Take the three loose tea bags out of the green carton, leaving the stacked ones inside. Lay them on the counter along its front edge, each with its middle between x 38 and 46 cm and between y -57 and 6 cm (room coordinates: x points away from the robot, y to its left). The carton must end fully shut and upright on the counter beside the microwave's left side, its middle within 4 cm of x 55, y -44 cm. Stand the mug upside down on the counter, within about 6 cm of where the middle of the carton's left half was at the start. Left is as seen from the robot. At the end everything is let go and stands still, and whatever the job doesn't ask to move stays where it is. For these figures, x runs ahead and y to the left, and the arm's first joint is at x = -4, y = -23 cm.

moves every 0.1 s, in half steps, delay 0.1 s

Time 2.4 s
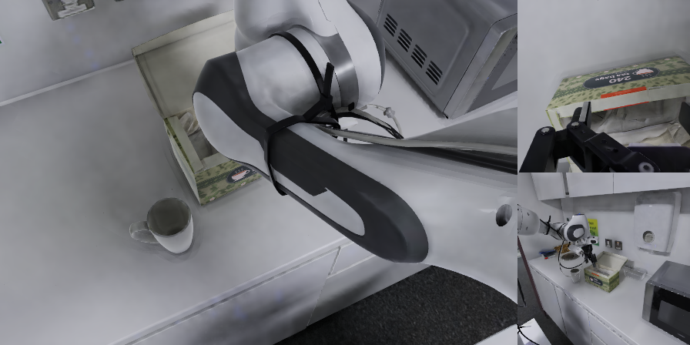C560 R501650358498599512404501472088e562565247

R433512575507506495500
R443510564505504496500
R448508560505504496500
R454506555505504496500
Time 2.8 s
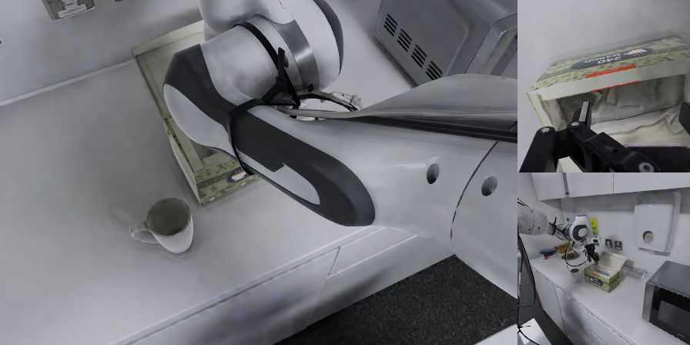C560 R494652366500599514404504474088e557567256

R458502549505504496500
R464500542503504497500
R470500535
R476498530
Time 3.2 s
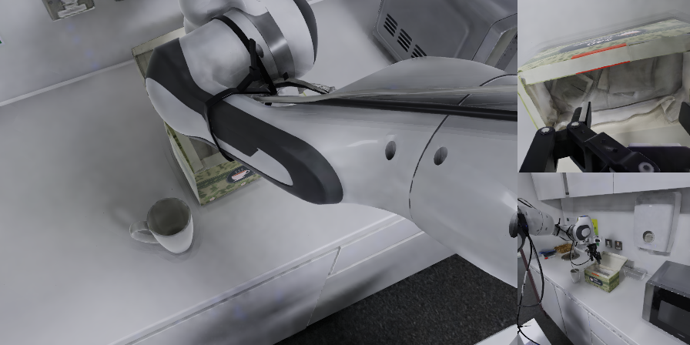C560 R488654371501599515403505475088e554570262

R481498526
R484496522502504495500
R485496520502504495500
R484496518502504495500
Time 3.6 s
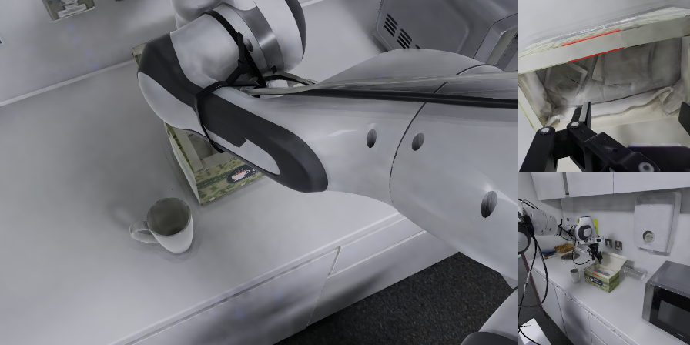C560 R486655374501599516403505476088e552571265

R488496512
R493494510
R496494506
R500492504
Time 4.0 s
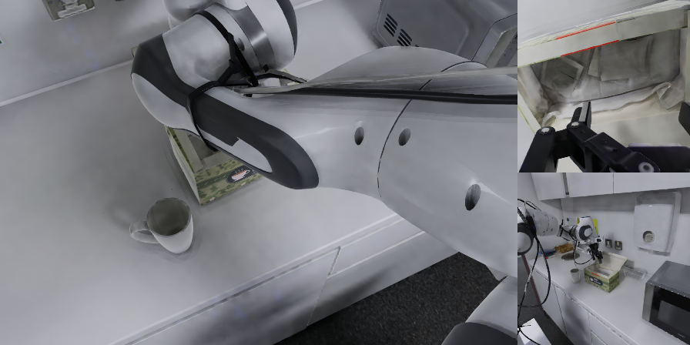C560 R484655375501599517403505476088e551572266

R499492503
R501492502
R499492503
R499496503
